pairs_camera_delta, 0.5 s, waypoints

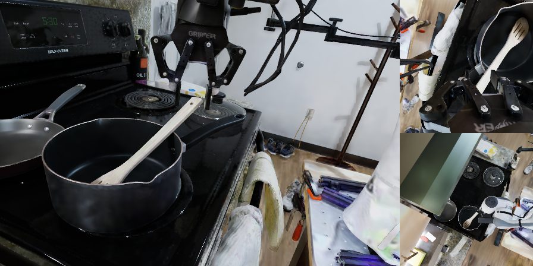R -12 -53 384, -12 89 44, -99 -9 -9, 44. Camera 300, 12 -89 -44

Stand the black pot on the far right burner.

position x=-11 y=+36 z=-21 rotation rx=-0.2 ry=+1.2 rz=+0.7
